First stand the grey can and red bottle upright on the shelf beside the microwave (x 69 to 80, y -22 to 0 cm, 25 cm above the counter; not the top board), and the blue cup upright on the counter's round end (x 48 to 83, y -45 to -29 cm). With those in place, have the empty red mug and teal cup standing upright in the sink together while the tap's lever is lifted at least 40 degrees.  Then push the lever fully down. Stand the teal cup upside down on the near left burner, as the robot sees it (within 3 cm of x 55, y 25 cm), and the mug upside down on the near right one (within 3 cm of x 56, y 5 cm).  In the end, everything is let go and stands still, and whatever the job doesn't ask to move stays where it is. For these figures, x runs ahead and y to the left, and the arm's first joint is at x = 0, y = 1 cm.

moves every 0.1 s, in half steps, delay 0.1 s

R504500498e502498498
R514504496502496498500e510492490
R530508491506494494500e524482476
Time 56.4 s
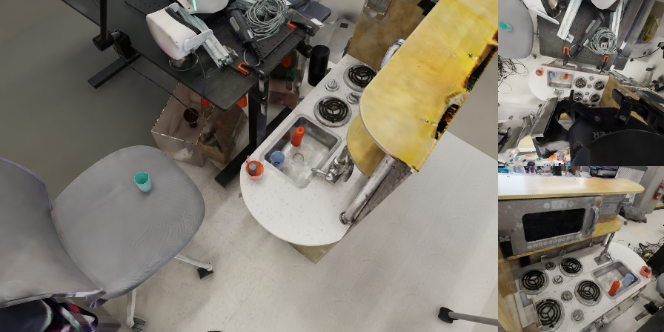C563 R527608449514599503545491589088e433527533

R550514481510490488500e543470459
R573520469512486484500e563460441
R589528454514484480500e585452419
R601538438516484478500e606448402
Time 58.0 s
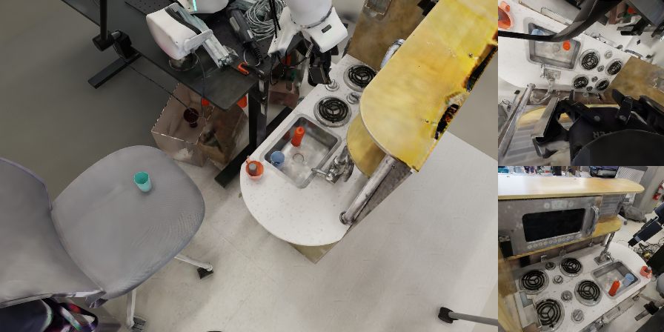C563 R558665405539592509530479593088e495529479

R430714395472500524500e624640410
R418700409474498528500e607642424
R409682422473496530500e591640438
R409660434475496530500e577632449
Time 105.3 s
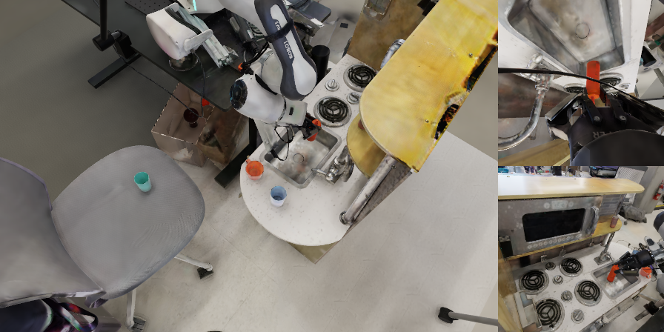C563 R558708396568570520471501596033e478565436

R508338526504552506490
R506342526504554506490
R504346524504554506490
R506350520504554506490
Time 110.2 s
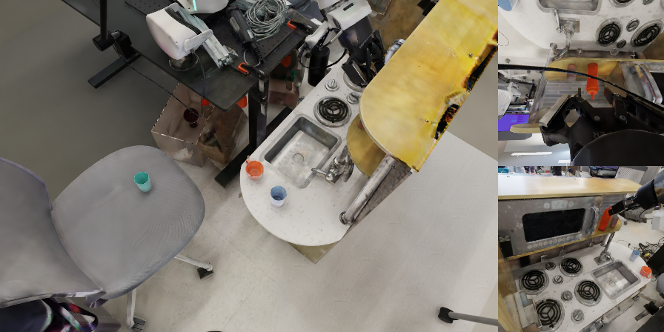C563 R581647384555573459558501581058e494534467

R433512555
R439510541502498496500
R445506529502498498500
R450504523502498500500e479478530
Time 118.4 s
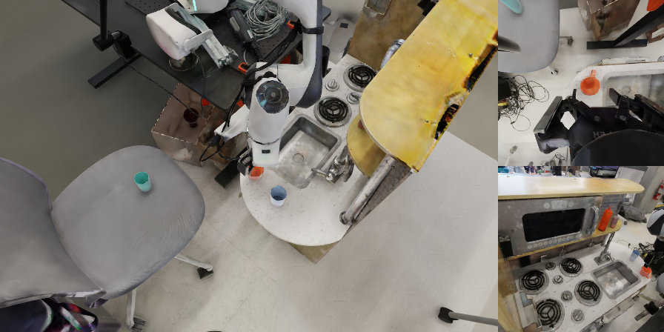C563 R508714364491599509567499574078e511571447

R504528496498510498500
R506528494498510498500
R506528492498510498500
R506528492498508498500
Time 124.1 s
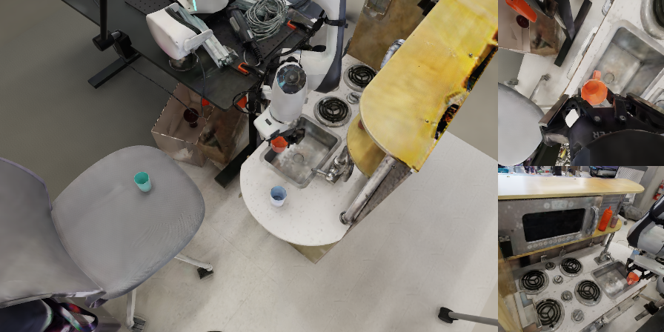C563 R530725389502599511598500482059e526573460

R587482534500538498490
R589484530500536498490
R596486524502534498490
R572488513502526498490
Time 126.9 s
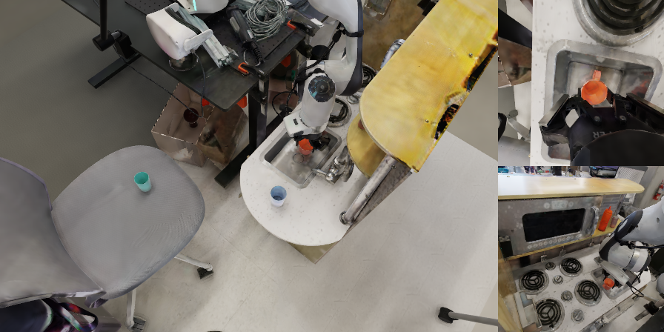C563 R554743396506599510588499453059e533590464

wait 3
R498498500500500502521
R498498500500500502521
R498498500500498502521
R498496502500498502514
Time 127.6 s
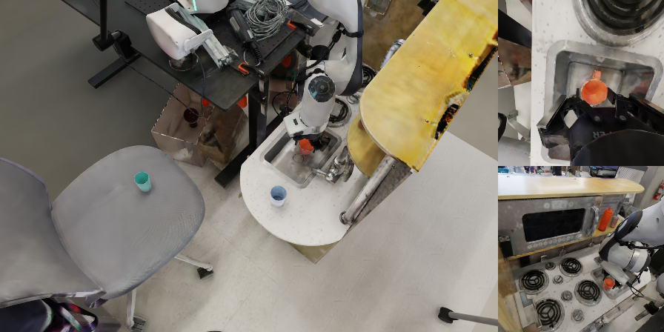C563 R554743396506599510588499453070e533591464

R498480502500498502505
R498462502
R498430502
R496400506
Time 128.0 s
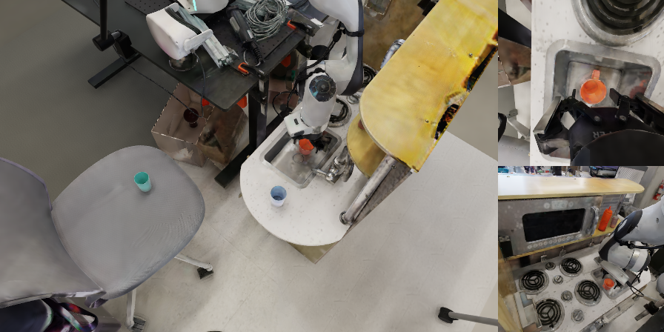C563 R555742395506599509588499453080e533589464

R472374504502504500500
R446358505506508500500
R420380505508512498500
R402406504508514498500
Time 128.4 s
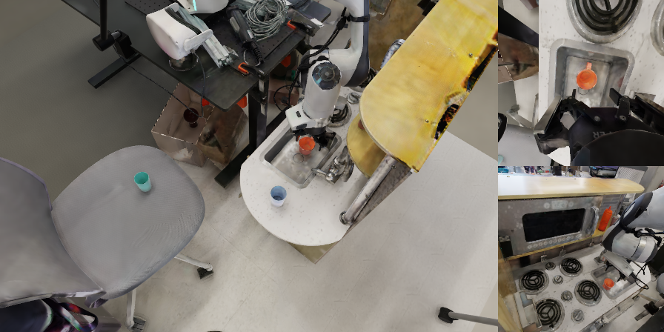C563 R553729390507600505587497451080e533581466

R396432504508514496500
R420458513508508496500
R424464509506508494500
R426462503504510494500
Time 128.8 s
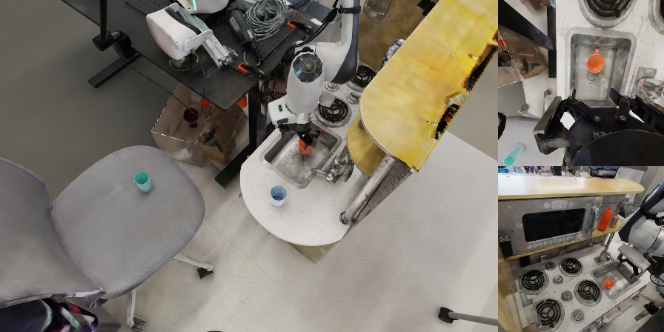C563 R540720387507600505583497444080e529572464

R418458497504512492500
R436460499502508492500
R434460497502508492500
R430460497502510492500
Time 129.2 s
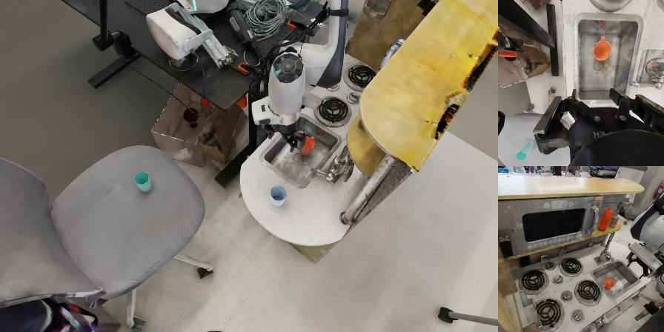C563 R529717383508600504579497438080e525569461

R422458493500510492500
R438464501502508492500
R434468499500508492500
R430470499500508494500
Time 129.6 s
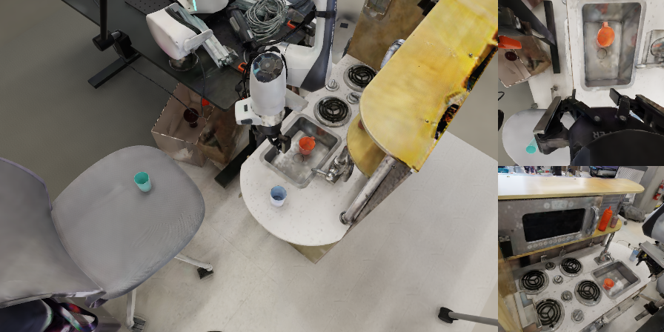C563 R518714379509600503575495434080e521566458

R418472497498508494500
R436474501498506496500
R432478501498506496500
R428480499496506498500
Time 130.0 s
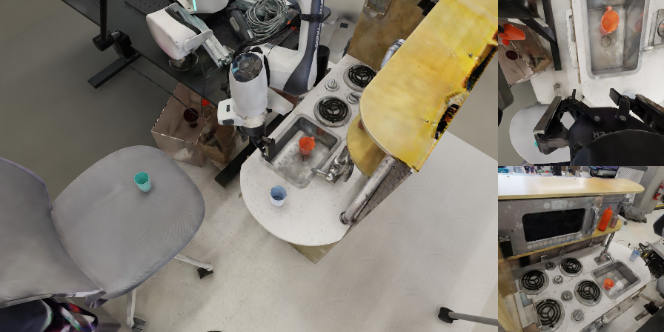C563 R507713376509600501571494430080e518565456

R418482497496506500500
R434484503
R430490503496504500500
R424494501494504502500
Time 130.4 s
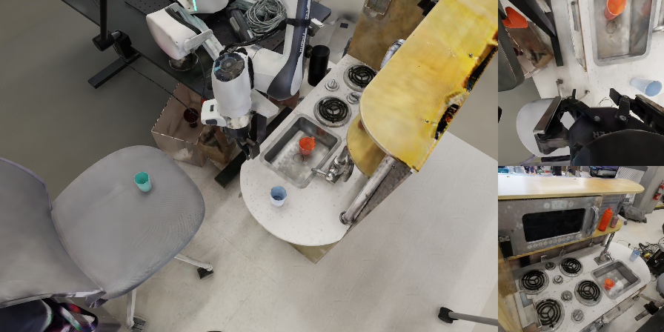C563 R496712373507600498568494427080e515565453

R414498498494506504500
R432500503
R426506503496502506500
R420514501494502508500
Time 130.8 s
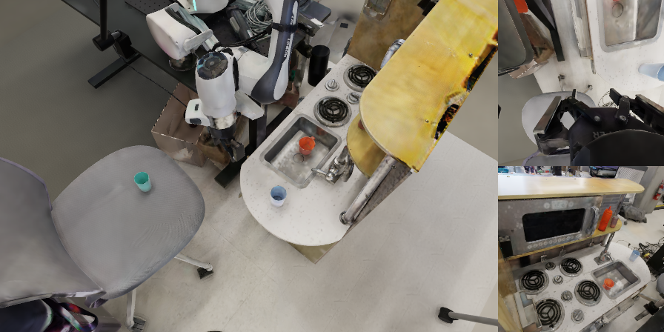C563 R486712372505600495565493424080e512565450

R408520500494502510500
R428518503496500508500
R424522503496500510500
R422522497494500512500
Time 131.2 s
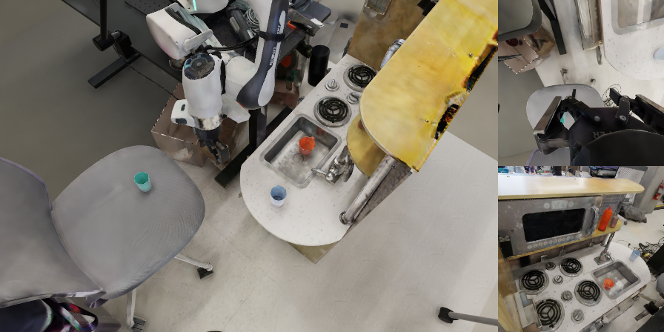C563 R474714371500600493563494423080e510567448

R412526494492500514500
R430524495494498510500
R428526493494498510500
R424528489494498510500
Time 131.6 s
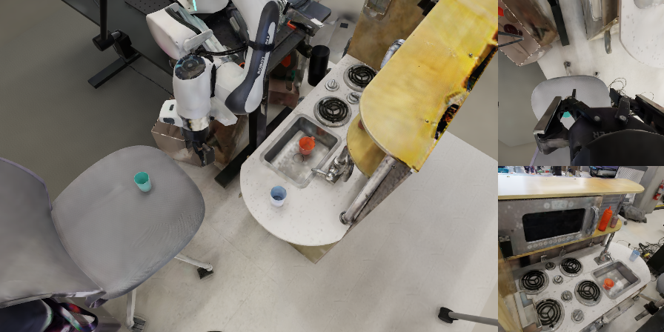C563 R463717371493599490562496422080e508571445

R414530486492500512500
R434526489494498508500
R430530489494500508500
R426530487492500510500
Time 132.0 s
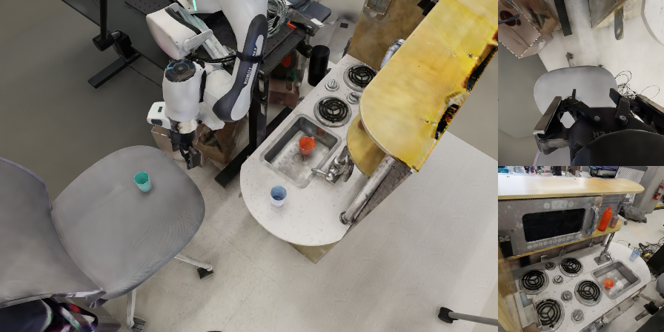C563 R451720369487598487561497421080e505576442

R414532484492500512500
R432528489494498510500
R428530489494498510500
R426530487492498510500
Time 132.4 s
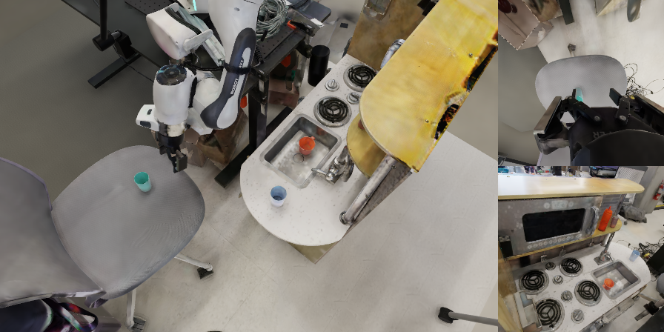C563 R440723368481597484559498420080e502581438

R422530485492500512500
R432526487494498510500
R440524487494498508500
R450522489496498508500
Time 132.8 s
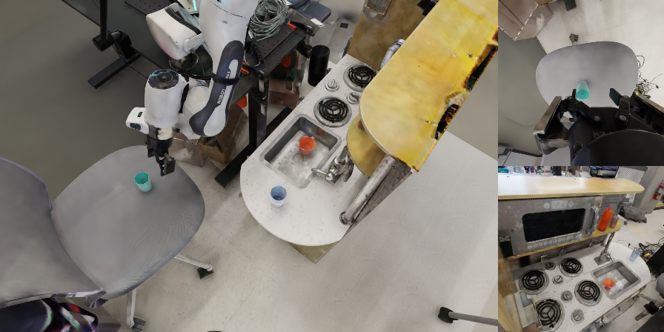C563 R430727367476595481558499419080e498586435

R456518489496498506500
R462516489496498506500
R468512491496498506500
R472512494496496504500
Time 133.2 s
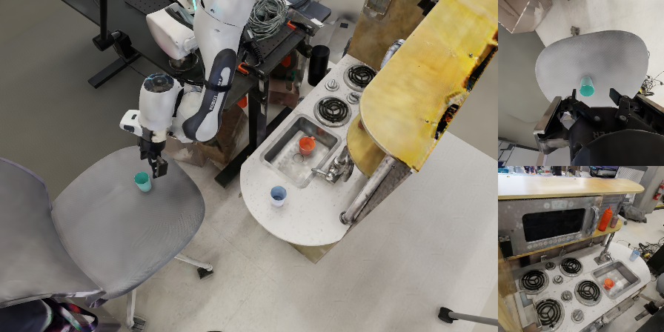C563 R423729366473594480557499418080e495590434

R476510494498496504500
R476510494
R476508494498496504500
R476506496
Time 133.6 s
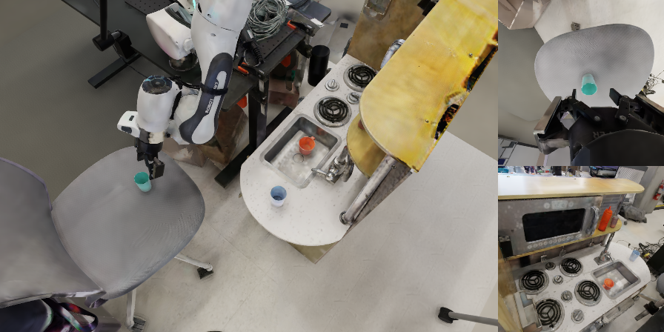C563 R420730365471593479557499418080e493592433

R482504496
R488504498
R494502498
R496502498
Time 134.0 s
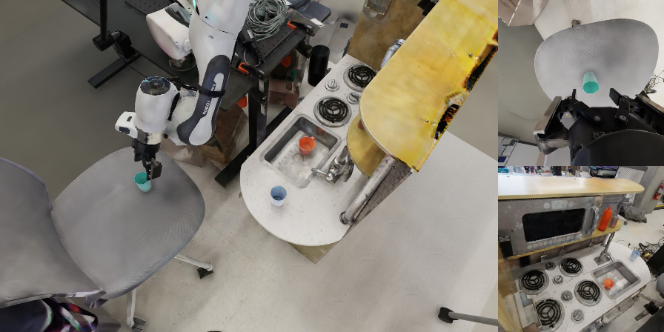C563 R418731365470593479557500418080e492593432

R496502498
R496502498
R494502500
R496502500
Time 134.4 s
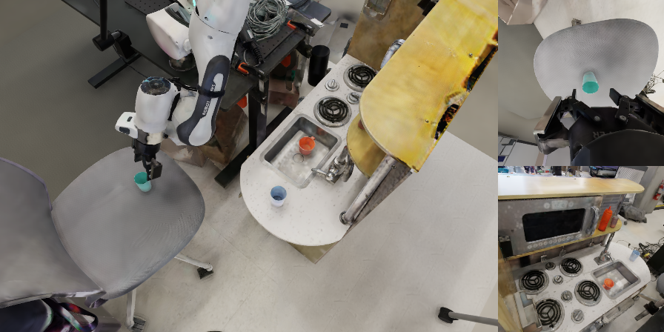C563 R418731365470593478558500419080e492593432

hold
hold
hold
hold
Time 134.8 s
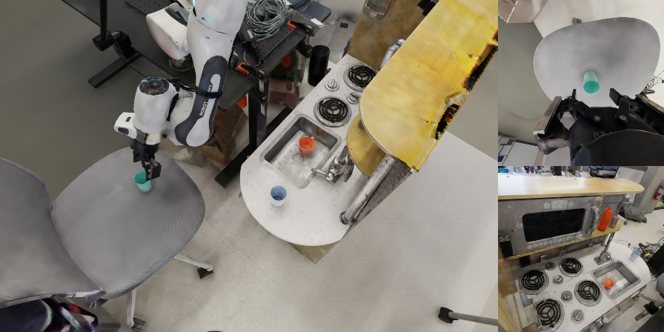C563 R418731365470593478559500419080e491593432

hold
hold
hold
R498502500500502500488
R498508498500502500488
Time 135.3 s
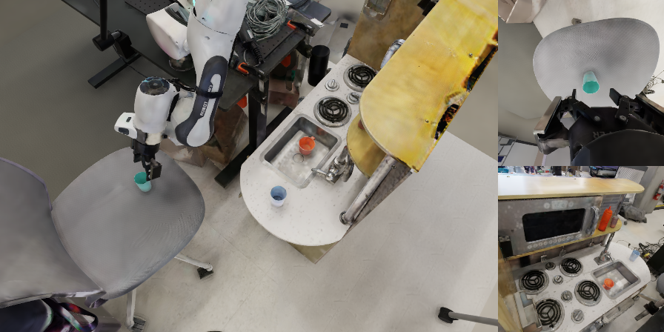C563 R418731365470593478559500419078e491594432

R496514496500502500491
R494520494
R492524494
R490528494
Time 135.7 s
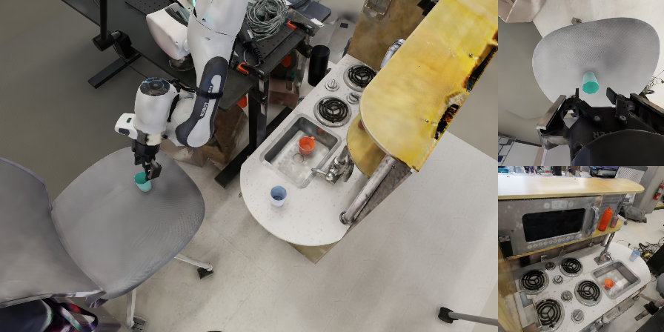C563 R418732364470593478559500419068e491594432

R490528494
R492528492
R494524492
R494524492
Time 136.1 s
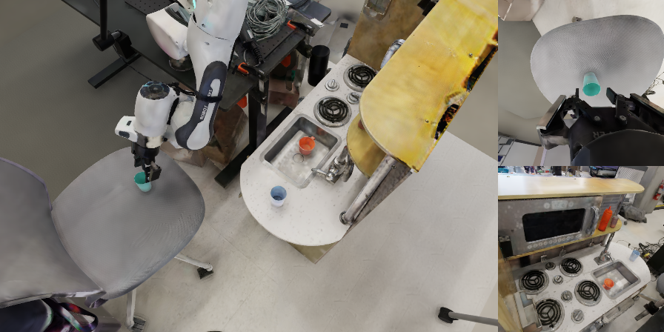C563 R417735364470593478559500419068e490597431

R494524492
R492526494
R490526494
R490528494
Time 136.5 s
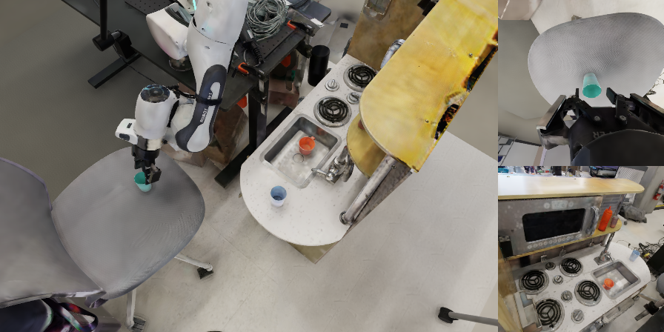C563 R416737363470593478559500419068e489600431

R490528492
R492528492
R492528492
R494524492
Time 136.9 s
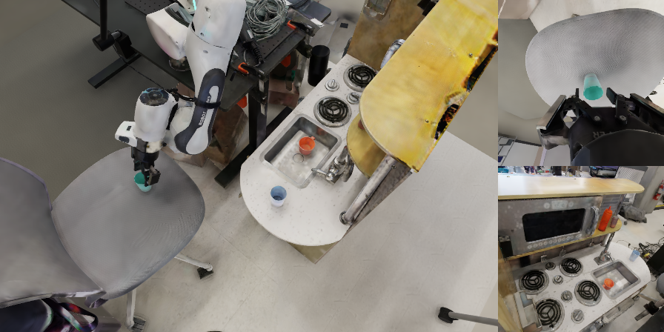C563 R415740363470593477559500419068e488602431

R496518494
R498512496
R498510496
R498508496
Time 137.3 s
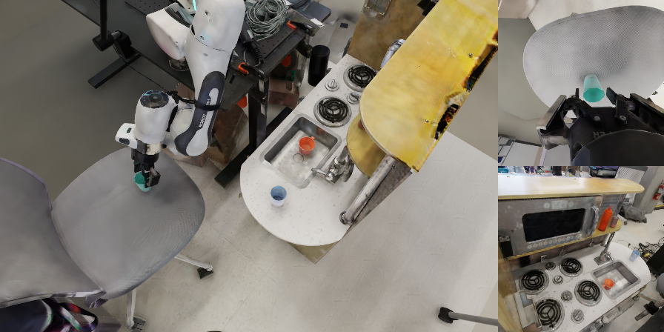C563 R415741362469592477559500419068e488604431

R498508498
R498508498
R498506500
hold
